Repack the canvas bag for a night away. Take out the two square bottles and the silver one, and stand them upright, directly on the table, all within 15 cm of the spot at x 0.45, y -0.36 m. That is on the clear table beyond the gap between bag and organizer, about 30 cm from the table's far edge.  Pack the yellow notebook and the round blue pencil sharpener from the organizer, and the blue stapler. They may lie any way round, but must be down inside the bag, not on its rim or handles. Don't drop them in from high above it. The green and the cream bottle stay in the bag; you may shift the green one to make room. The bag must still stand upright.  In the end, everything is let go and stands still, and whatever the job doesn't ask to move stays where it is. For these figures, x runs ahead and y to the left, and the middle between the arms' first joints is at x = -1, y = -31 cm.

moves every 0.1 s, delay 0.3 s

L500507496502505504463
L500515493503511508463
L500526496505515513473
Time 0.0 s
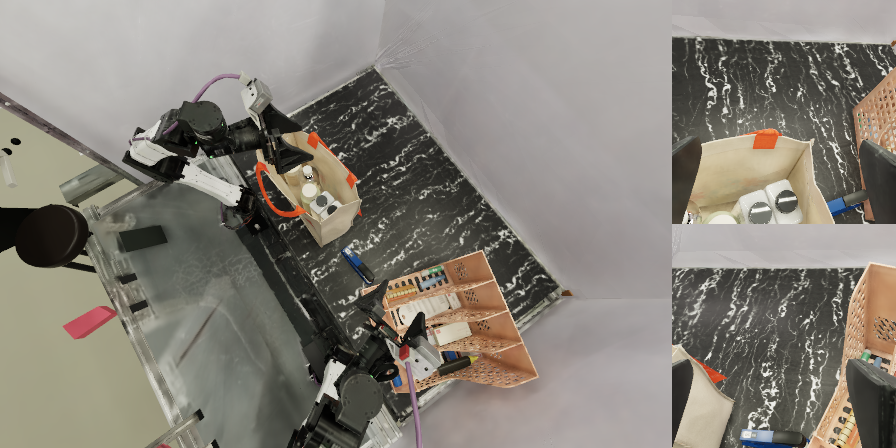C575 R537643253564510576573524436091 L486641336594513531534471411092

L499535499507518517500
L499542502508520520500
L499544501508523521500
L499543502508523521500
L499544503508524521500
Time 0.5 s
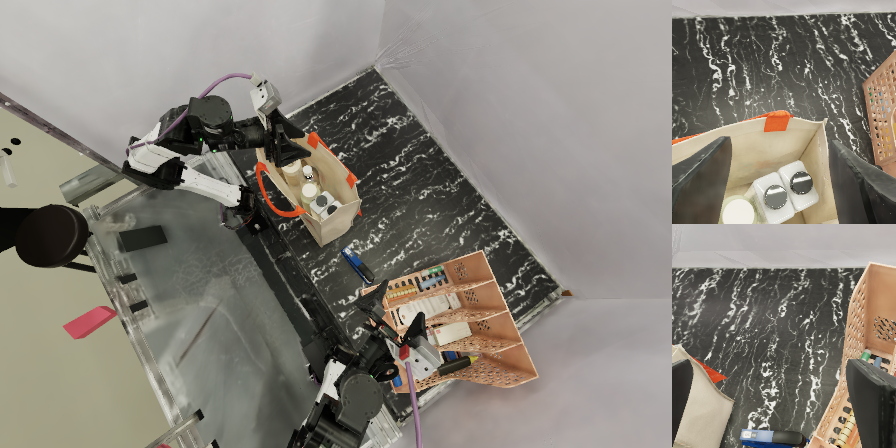C575 R537643253564510576573524436091 L486651340593528522529479406055

L500544503508524521500
L499543505508523520500
L500541505508520518500
L499538506508518516500
L500536508508515512500
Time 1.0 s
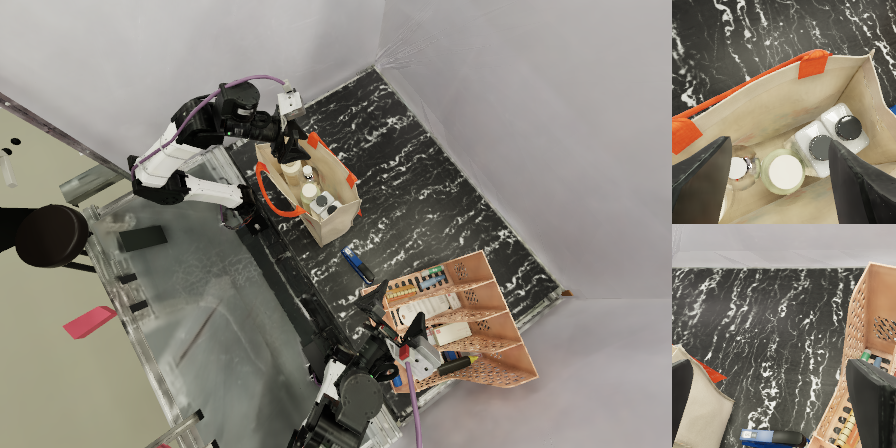C575 R537643253564510576573524436091 L486667345586550509516490402055

L502536512508512510500
L501538512506508508500
L502538511506505505500
L503536509504502502500
L502533508504500498500
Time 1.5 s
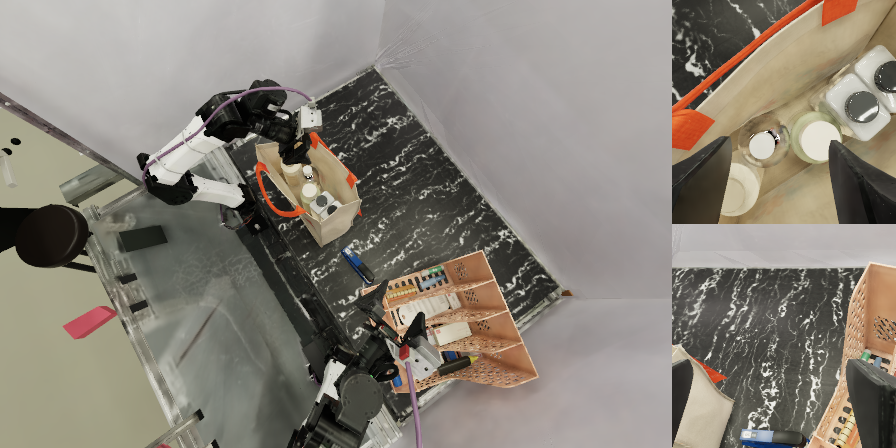C575 R537643253564510576573524436091 L485683349575566501503498400055

L501527508504498495500
L501522508505497494500
L503510508505497493500
L505508508504497494500
L505507507503497494500
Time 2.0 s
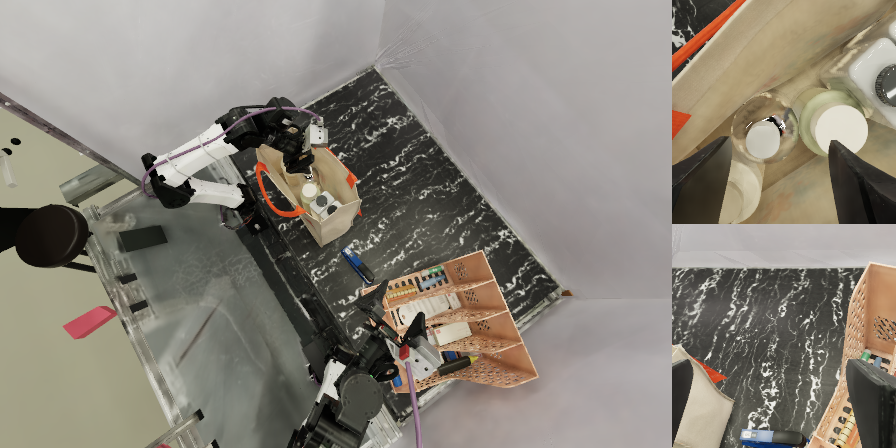C575 R537643253564510576573524436091 L483701350570571500503497400055

L503506506503497495500
L502506505502497496500
L502503505502497496500
L502504504502497496500
L502501504501497496500
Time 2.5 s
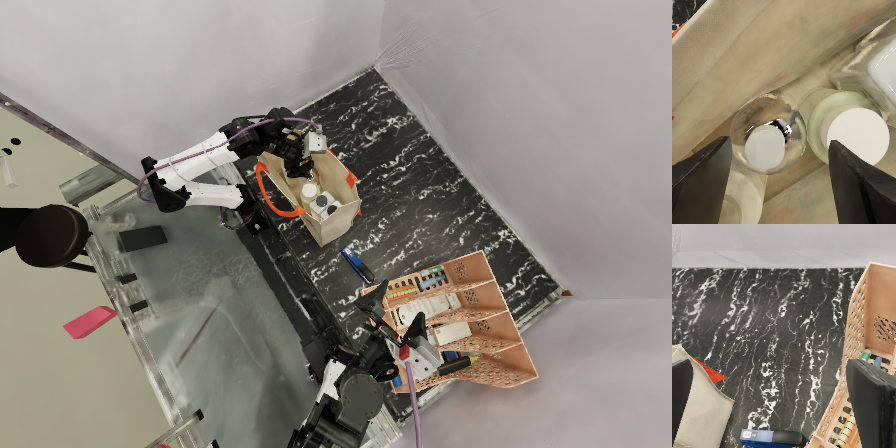C575 R537643253564510576573524436091 L483708351571571502504499400055

L501500503501498497500
L501498502501498497500
L500501502
L499503501500498498500
L499502501
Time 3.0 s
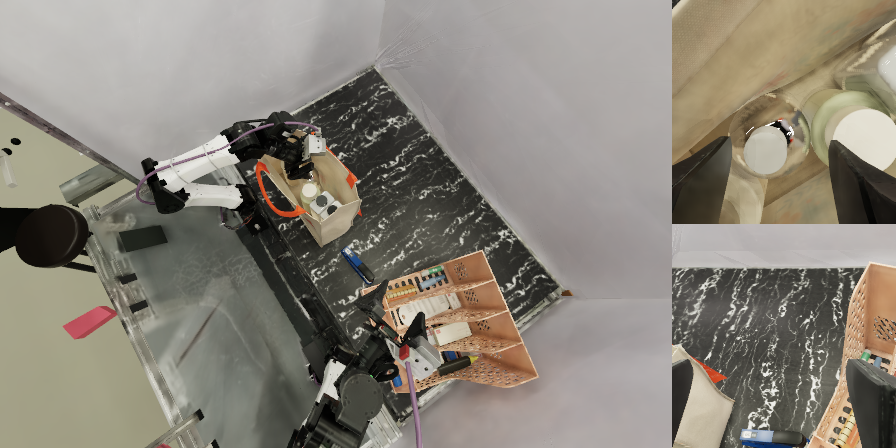C575 R537643253564510576573524436091 L483710351571570503505499400055

L501498502
L501496502501499497500
L502494503501499497500
L502494503501498497500
L502494503501499497500
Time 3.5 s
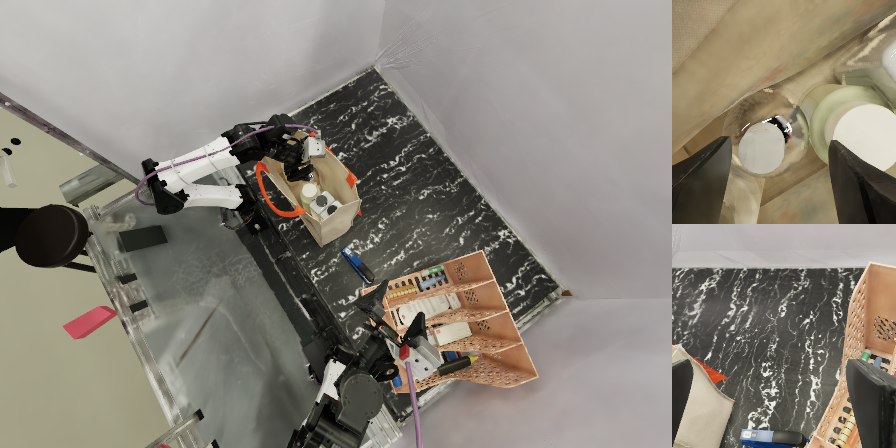C575 R537643253564510576573524436091 L482713351570571502505499400055

L502494503501499497500
L502494502501499497500
L502495502
L501497501
hold
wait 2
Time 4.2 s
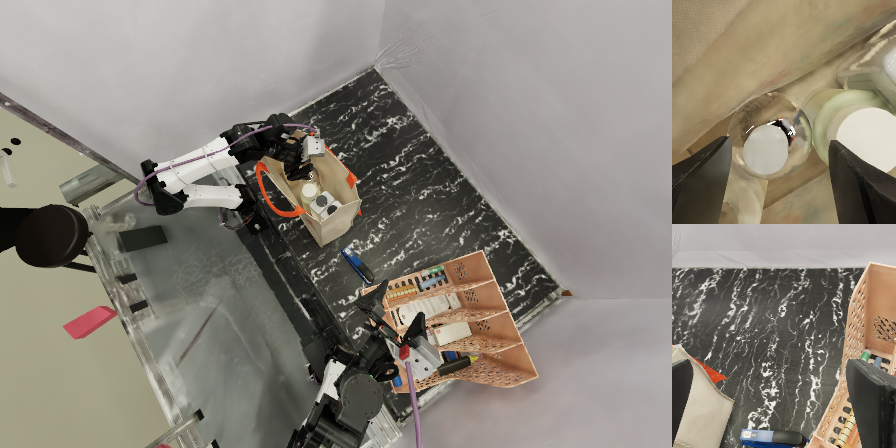C575 R537643253564510576573524436091 L483712351572569504506500400055

hold
L502498499500505496500
L504497499501510493500
L502501502502512490500
L500507504503513489500
L499513503502510493500
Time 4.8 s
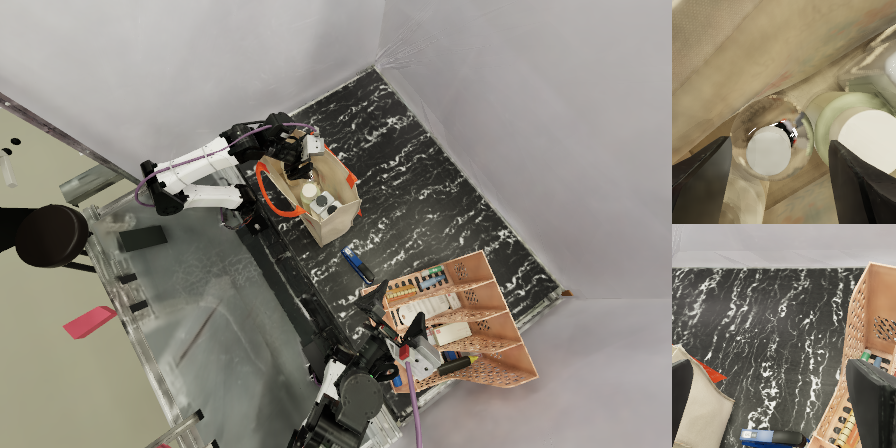C575 R537643253564510576573524436091 L483711353574567503505499400055

L501513500502507496500
L503511498502506498500
L503509498502504498500
L501508497501504499500
L500508496501504500500
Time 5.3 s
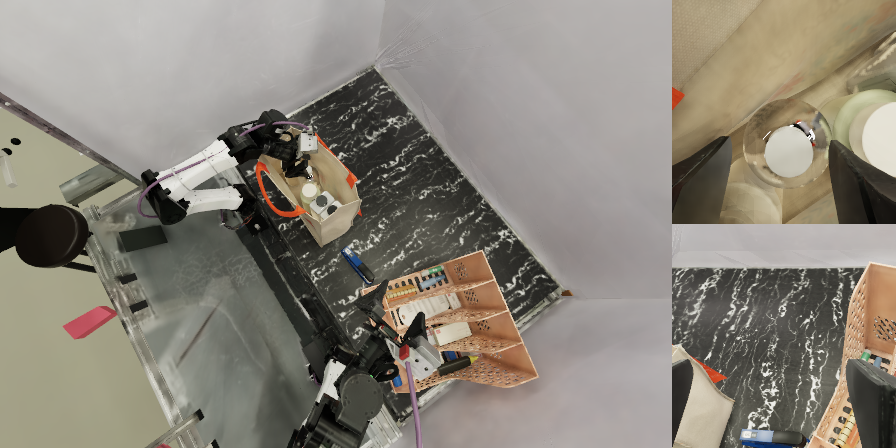C575 R537643253564510576573524436091 L482715355578562500501499400055

L499509496500504500500
L499509496500504501500
L499508495500504501500
L499507496500504501500
L499506496500503501500
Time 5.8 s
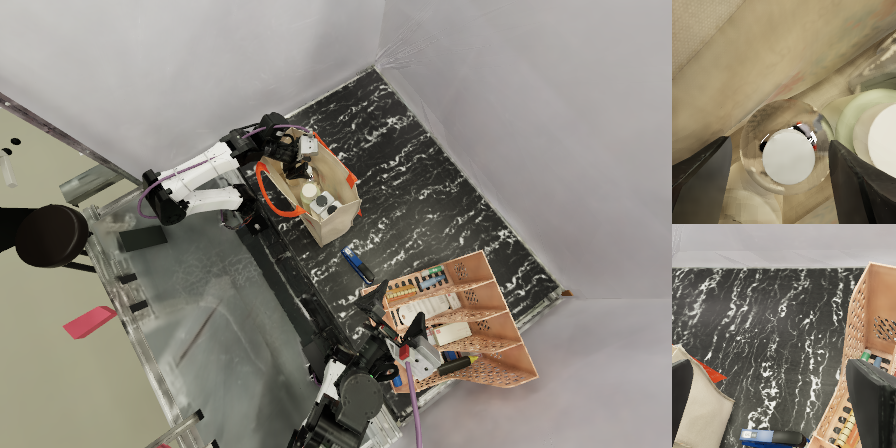C575 R537643253564510576573524436091 L481718354578562500501498400055

L500506496500503500500
L500504496501503500500
L500503496501504500500
L500502496501503500500
L500503496500503500500
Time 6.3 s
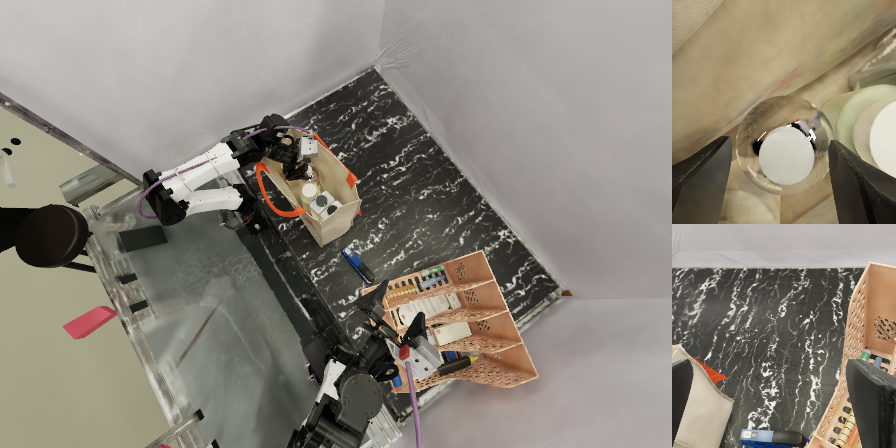C575 R537643253564510576573524436091 L481719354578563500501498400055

L500502497500503500460
L500502497500503500460
L500501498500503500460
L500501498500502501473
L500500499500501501473
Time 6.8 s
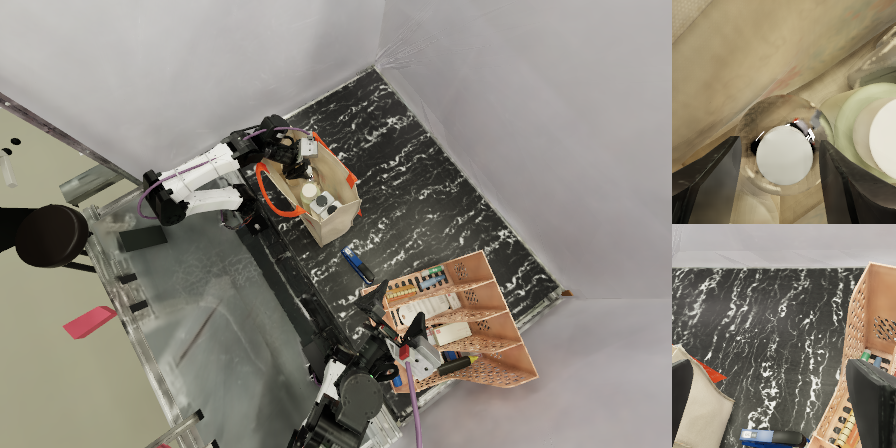C575 R537643253564510576573524436091 L481720354578563499500499400028

L500501499500500501473
hold
hold
hold
hold
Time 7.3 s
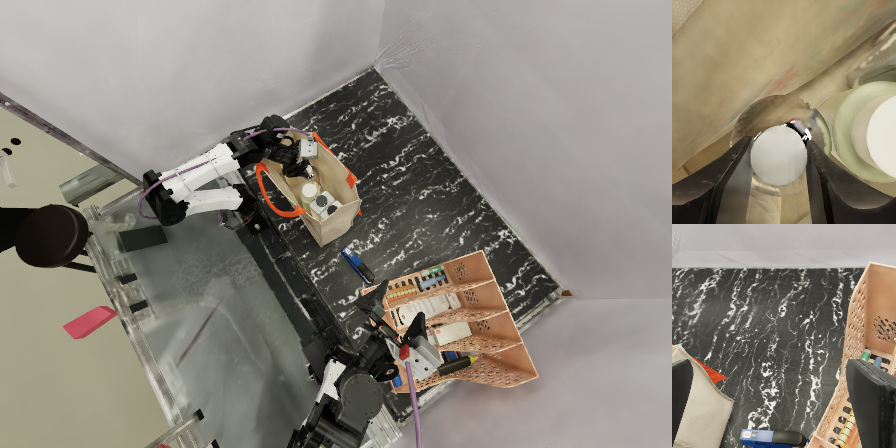C575 R537643253564510576573524436091 L481720354578562498498499400028

L497496498498499502490
L494491496497499504490
L493477496497499505490
L493463496497499504490
L495449498499499503490
L496444499
L496443498499499503490
L495444498499499504490
L495443496498498504490
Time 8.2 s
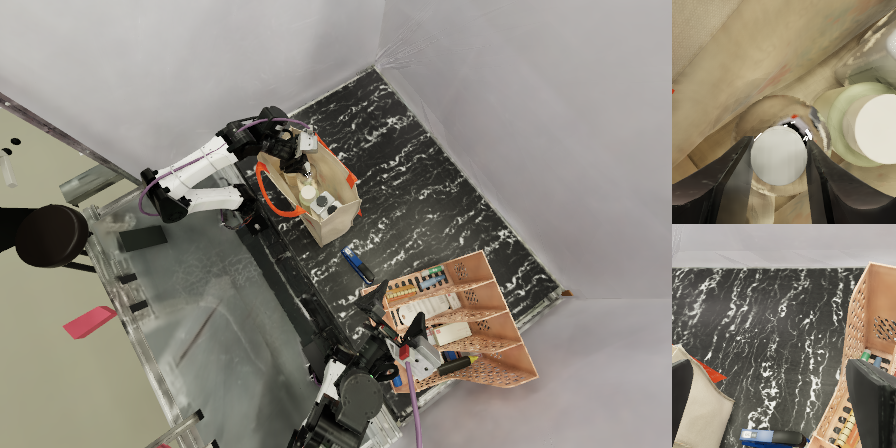C575 R537643253564510576573524436091 L480707353576565496498497400028

L495442495498498502490
L493438490498497498490
L491435485497496494490
L489433481497494490490
L488432480497494489490
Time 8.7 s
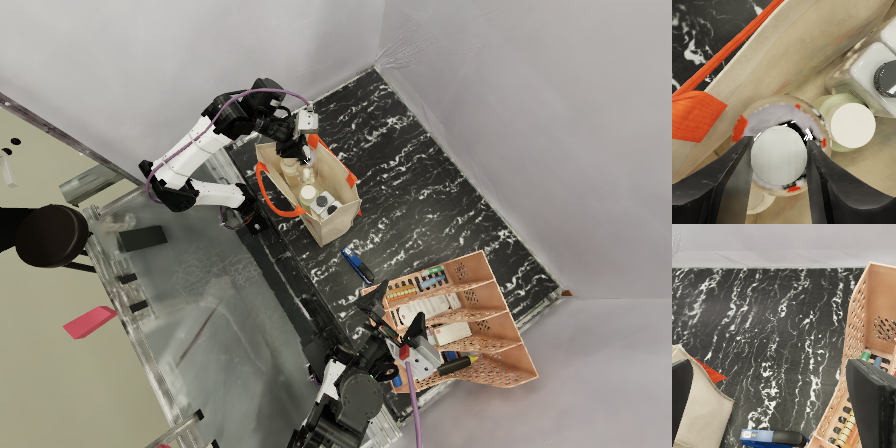C575 R537643253564510576573524436091 L482684353576565496497497400028

L489432481497494488490
L490433484497493488490
L493442487498495488490
L496451490500497489490
L497471494500497493490
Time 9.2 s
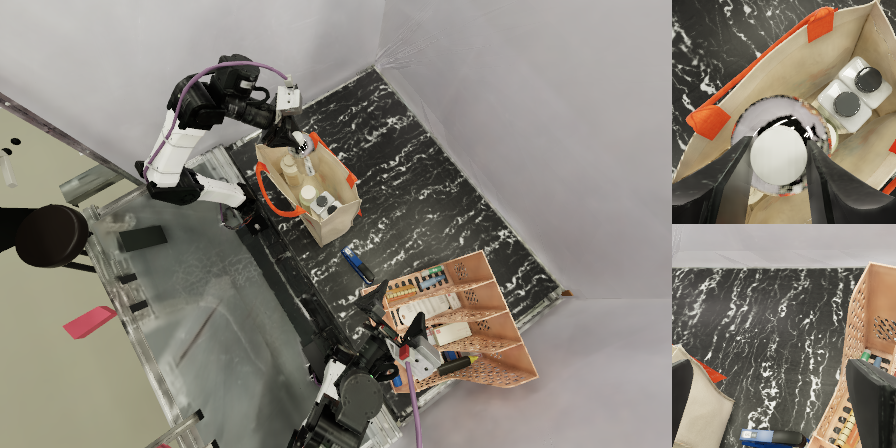C575 R537643253564510576573524436091 L480656347586551499500499400028

L498485498499497497490
L497495500498496499490
L497496502499496499490
L498494502500496498490
L498493502500497497490
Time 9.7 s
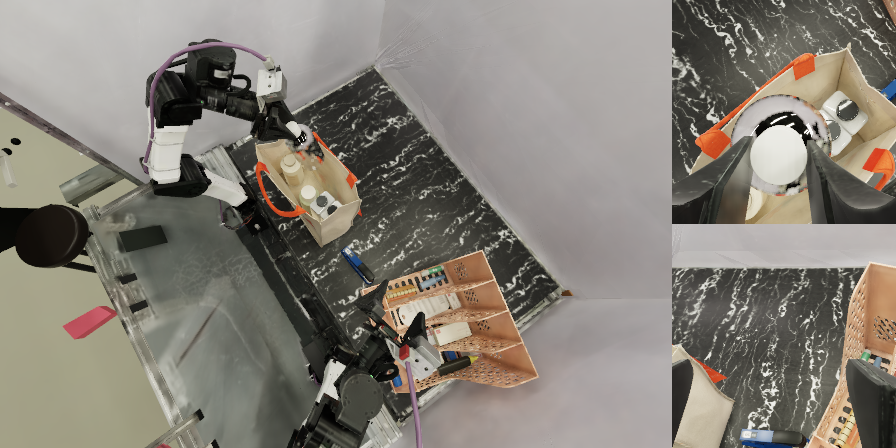C575 R537643253564510576573524436091 L480645344590544499500499400028

L498493501501498497490
L498493501501498497490
L498494500501499497490
L499494501
L499495500
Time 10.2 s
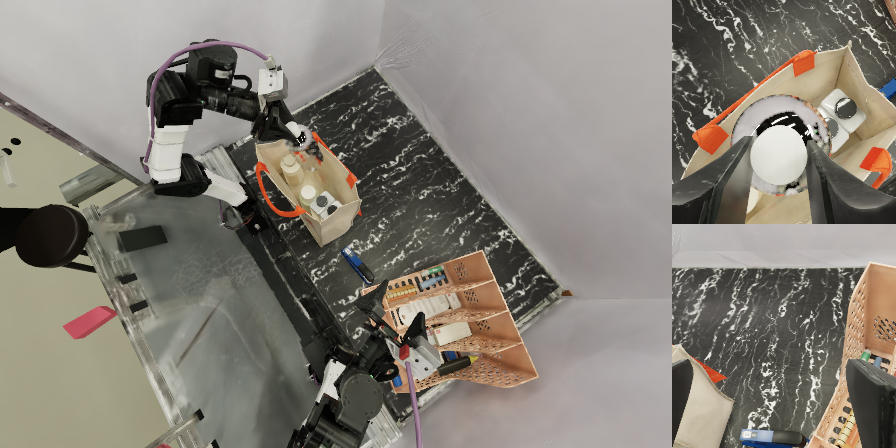C575 R537643253564510576573524436091 L480645344590544501502498400028

L500496500
L501498500
hold
hold
hold
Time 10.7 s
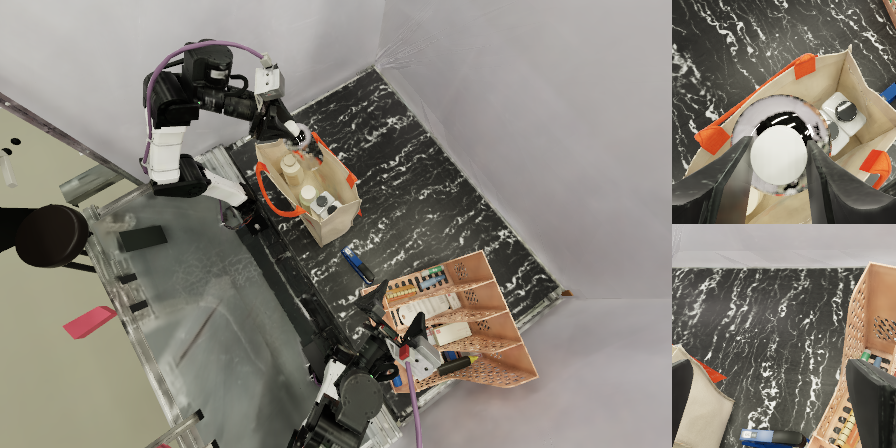C575 R537643253564510576573524436091 L479644344590543502503499400028

L501502500
L501503500
L501503500
L501503500
L501503500
L501503500
L501502500
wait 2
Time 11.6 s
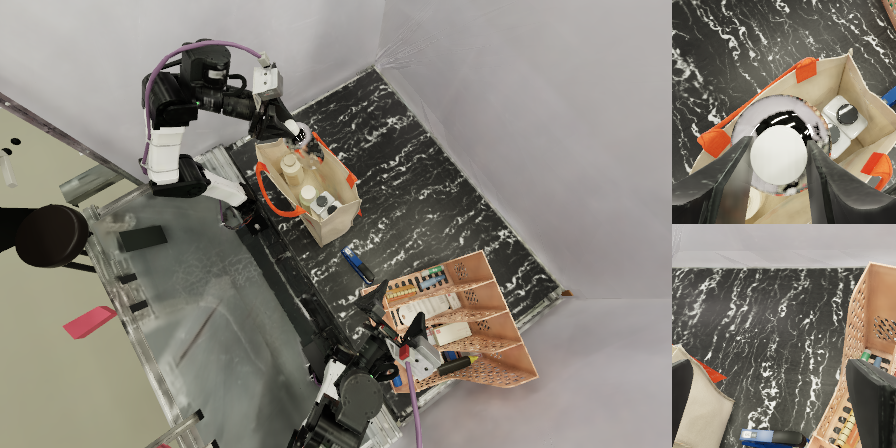C575 R537643253564510576573524436091 L479643344591542502503499400028

hold
L510497504500498499490
L519493509501495496490
L534492510501494495490
L545492511501493495490
L551493511500493495490
L553494513500492495490
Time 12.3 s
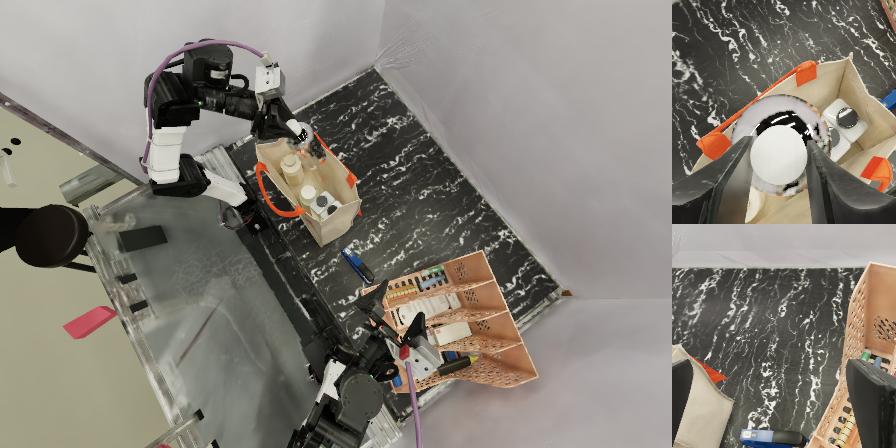C575 R537643253564510576573524436091 L482642344592540503503499400028

L551494513501492495490
L550493511501493494490
L550492510501493494490
L549490509501493493490
L549487508502494492490
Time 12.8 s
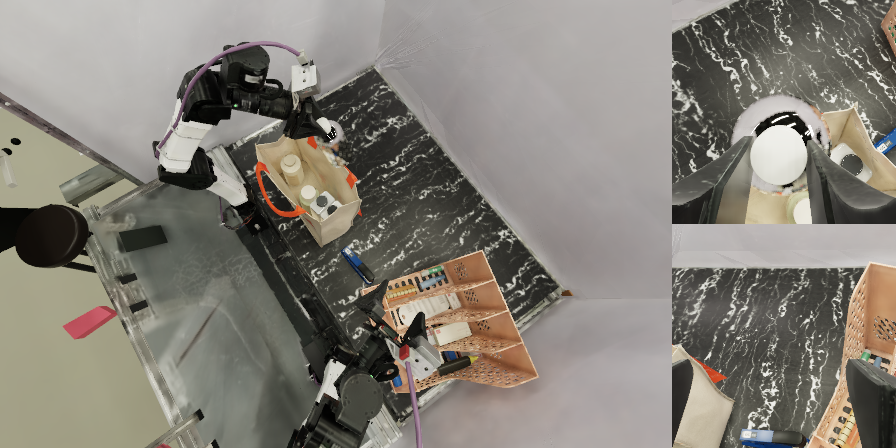C575 R537643253564510576573524436091 L501643346592538504505499400028

L547483507502494491490
L546484507502495491490
L545487506502495491490
L543497504502497494490
L542504502502498496490
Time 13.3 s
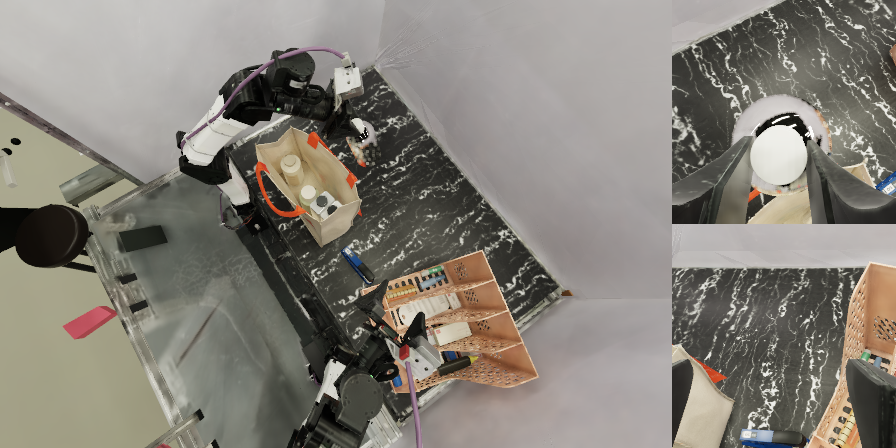C575 R537643253564510576573524436091 L520645347593536507508499400028

L537511500502499497490
L533517499502499498490
L528523499501500500490
L526530499501500502490
L524532499501501503490
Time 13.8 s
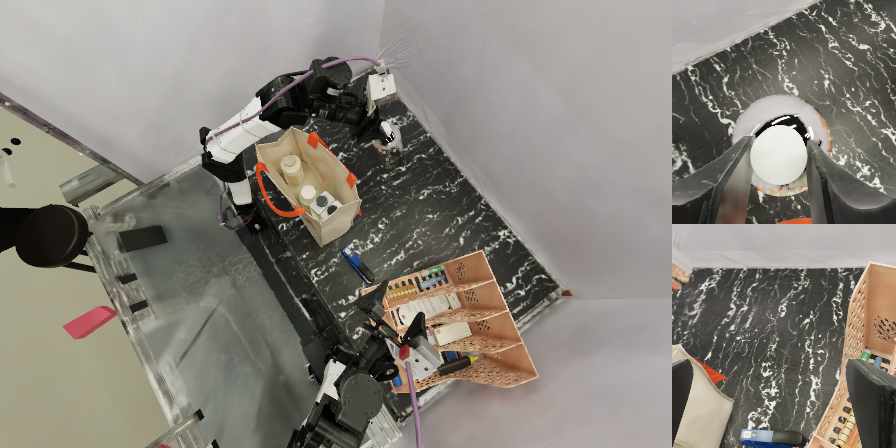C575 R537643253564510576573524436091 L535652348593536506507499400028

L524537498502501504490
L523540497502503504490
L521542497502504504490
L518542497503505504490
L515541497503506504490
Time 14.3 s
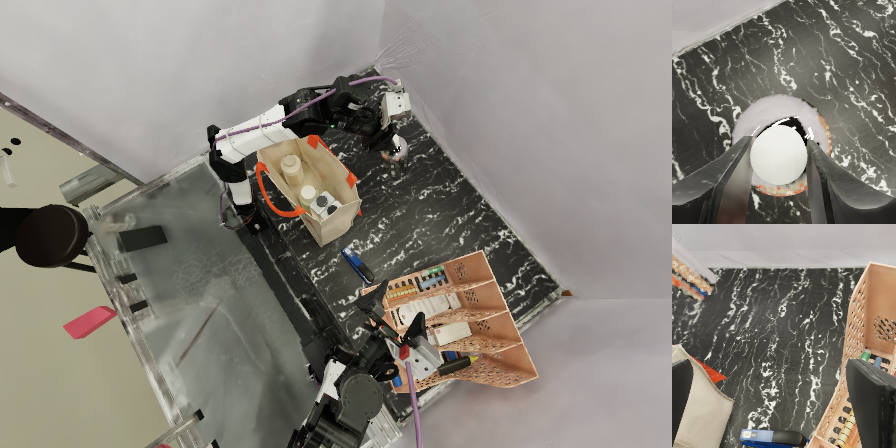C575 R537643253564510576573524436091 L542666348590543505506499400028

L513541498504506504490
L511543498504507504490
L511544499504506504490
L510545500503507504490
L510544500503507504490
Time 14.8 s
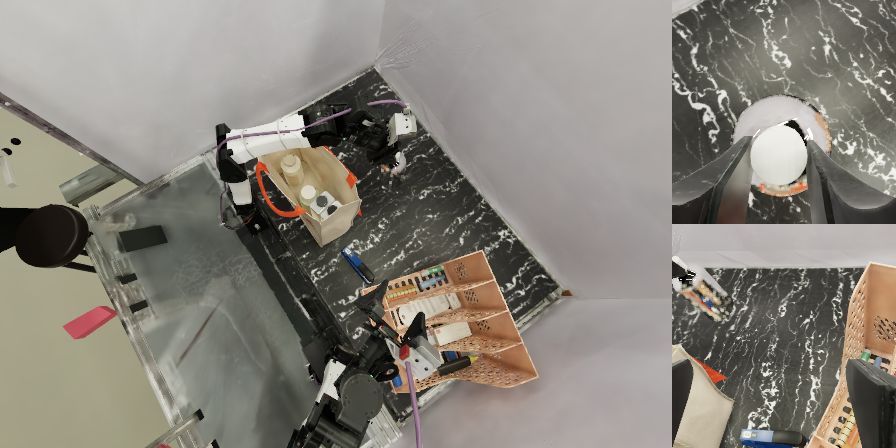C575 R537643253564510576573524436091 L545684347586551500501498400028

L510545500503507504490
L509544502503506504490
L508542503503505504490
L507528504503503502490
L506524505503502501490
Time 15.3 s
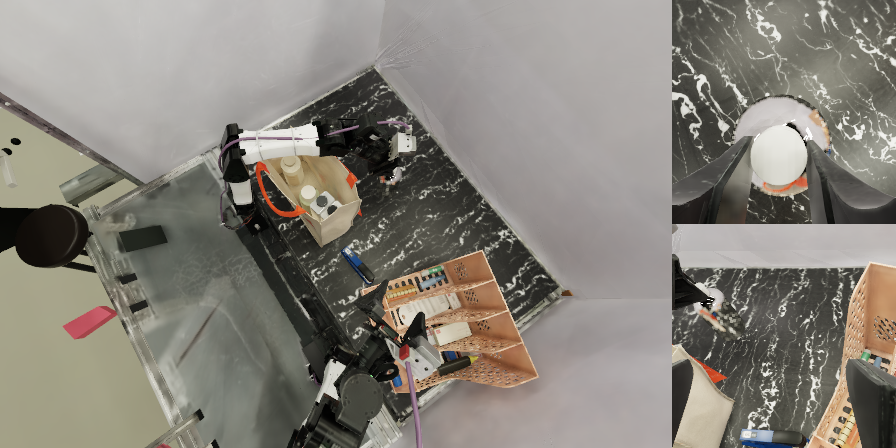C575 R537643253564510576573524436091 L546704345580559493493498400028

L506521506503502501490
L505518505503502501490
L504520505
L502520505
L501519505
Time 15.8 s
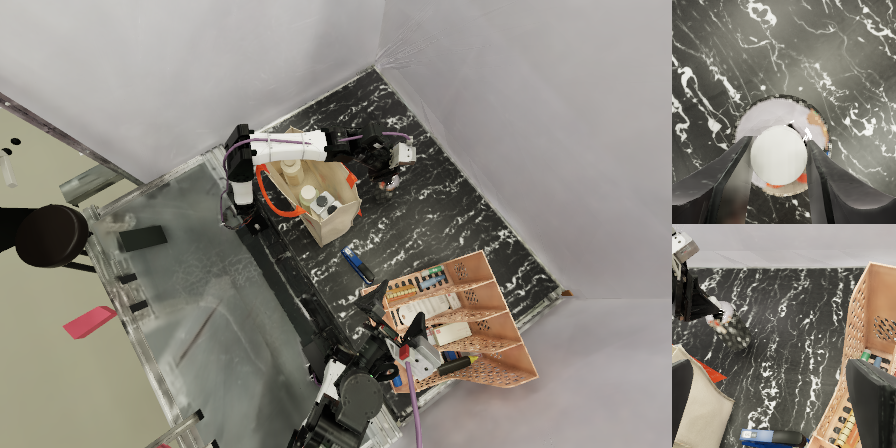C575 R537643253564510576573524436091 L548712345579561491491498400028

L501516505502500501490
L501514505
L500513504
L499513504502500502490
L499512504
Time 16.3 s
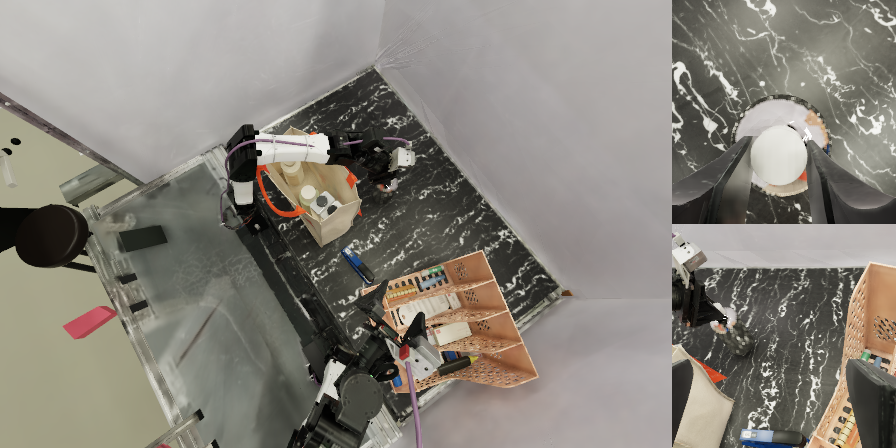C575 R537643253564510576573524436091 L548717345578562491490498400028

L499509504
L499509504
L499509504
L500507504502500502527
L500505504502500501527
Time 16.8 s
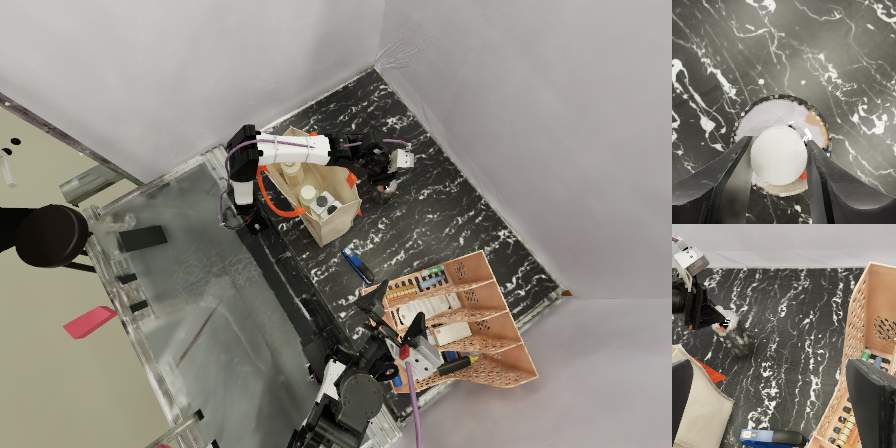C575 R537643253564510576573524436091 L547720345578562491490498401028

L500505504502500501525
L500505504
L499505504
L499506503
L499504502
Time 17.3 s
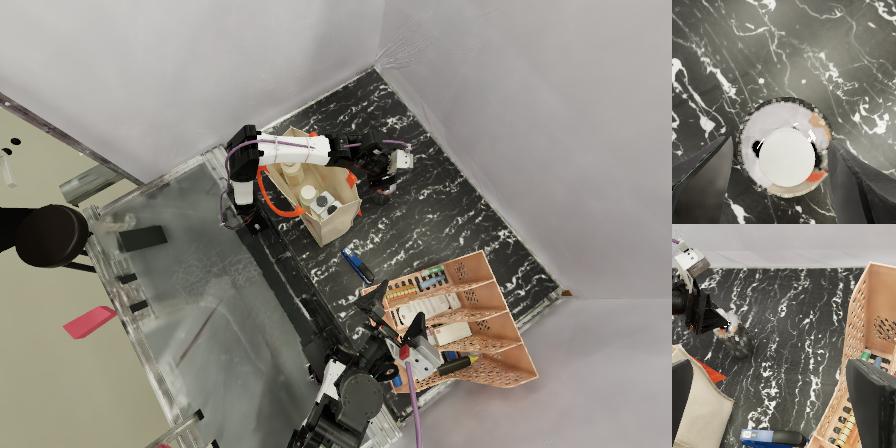C575 R537643253564510576573524436091 L547720345578562491490499401054

L499502501
hold
hold
hold
L496495499499499501500
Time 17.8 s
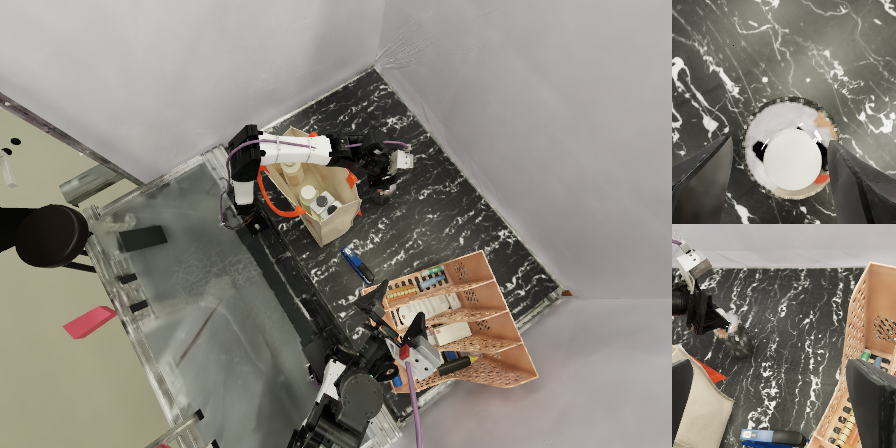C575 R537643253564510576573524436091 L547721346577563492490500401054

L494489498498499502500
L492469497497501499500
L490447496497502497500
L481427493497506495507
L483431492498506493507
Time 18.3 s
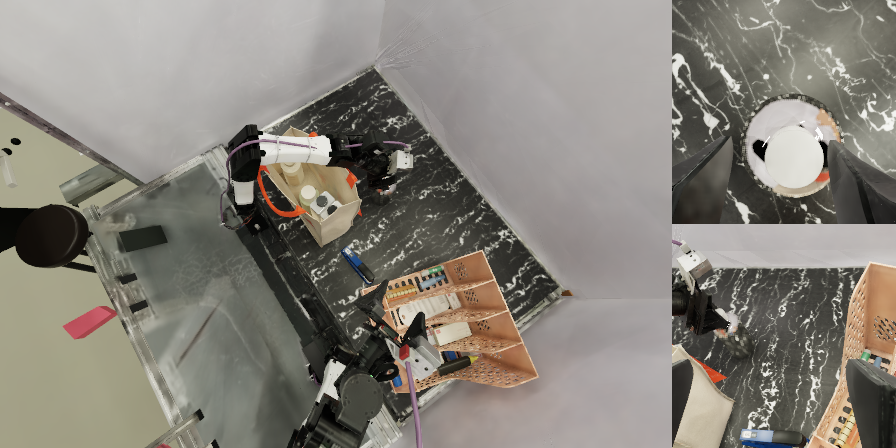C575 R537643253564510576573524436091 L546721346576564492490499400054

L472426488498510493506
L461427485498514494500
L453424484498517495500
L461438486498514495500
L460445484498514495500
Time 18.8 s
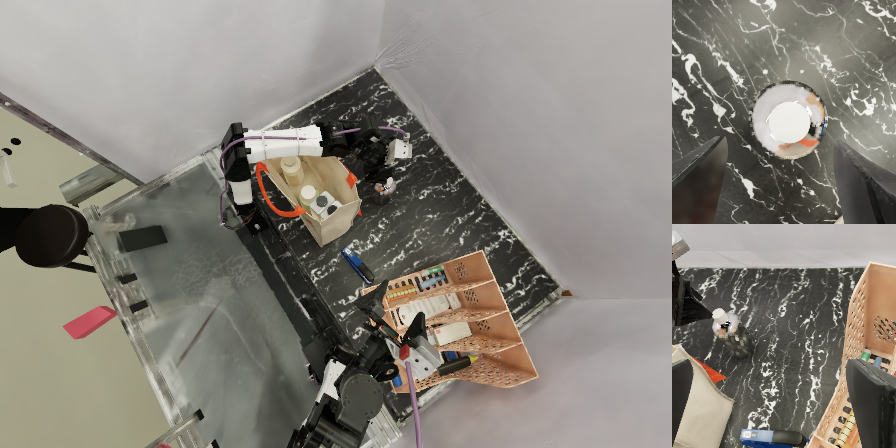C575 R537643253564510576573524436091 L541705346577563487485498401061

L460455481498514496500
L455462479498515497500
L452461478498515496500
L448462475499515495500
L447466473499516494500
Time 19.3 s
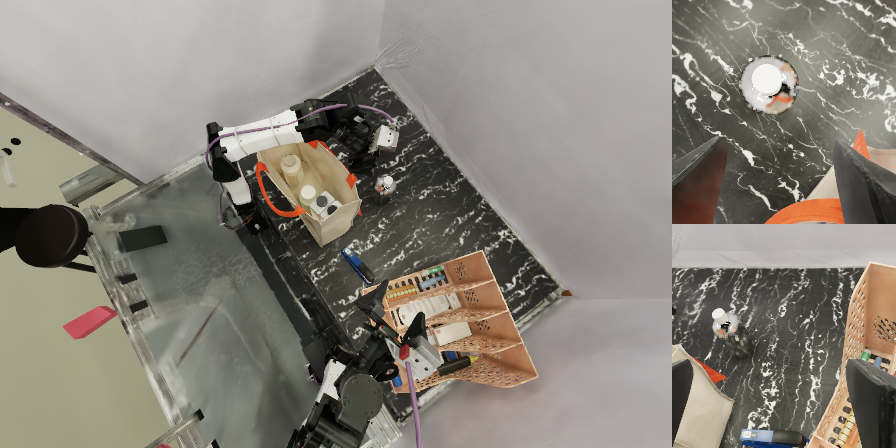C575 R537643253564510576573524436091 L529690344576561477473497404061

L446475472498516495500
L446485472497516498500
L445494472497515500500
L446496471497516501500
L445500472497517501500
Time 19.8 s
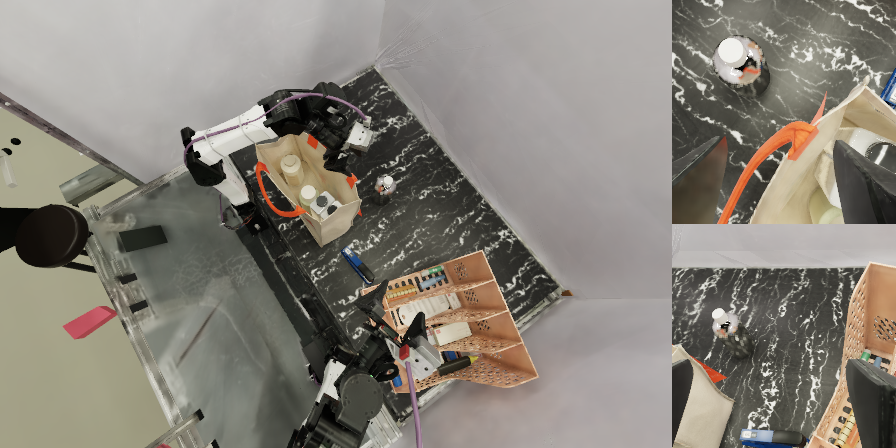C575 R537643253564510576573524436091 L513680338575557467459500409061

L445500472498519500500
L450511477500521501500
L455520480501522502500
L465531487503522504500
L472538492504522505500
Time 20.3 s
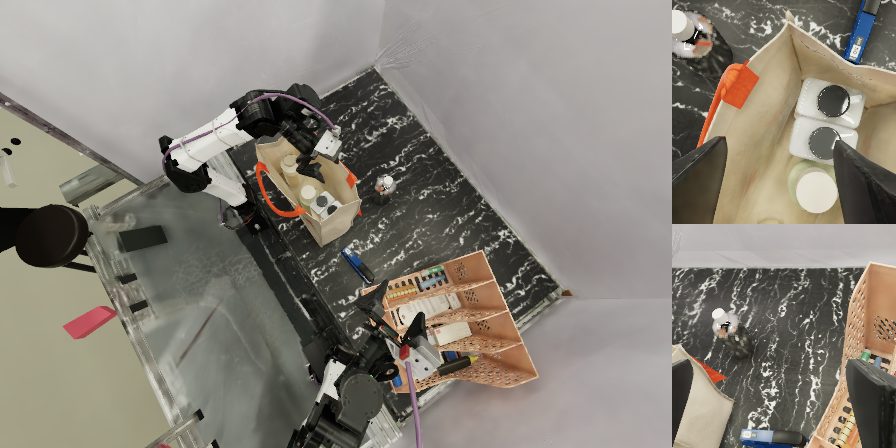C575 R537643253564510576573524436091 L496680332569558456446501416061

L478540496504521505500
L481541498504521505500
L486529496501516504500
L488526495500515504500
L489523495500513504500
